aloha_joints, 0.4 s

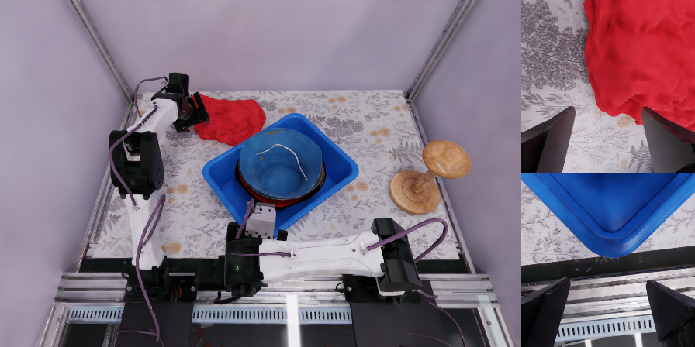R joints 92 109 97 -85 40 102, 71 37 160, 66 -7 -74, -15 -99 -3, 80. L joints -3 131 108 -33 0 -27, 552 262 71, 56 -1 -83, 32 -92 22, 71. Camera -123 12 859, 51 2 -86, 0 -100 -2
[-0.054, 2.282, 1.887, -0.582, -0.001, -0.465, 0.77, 1.599, 1.903, 1.696, -1.478, 0.701, 1.779, 0.87]

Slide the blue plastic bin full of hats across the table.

[-0.045, 2.286, 1.941, -0.615, 0.006, -0.482, 0.76, 1.534, 1.923, 1.575, -1.320, 0.586, 1.717, 0.87]
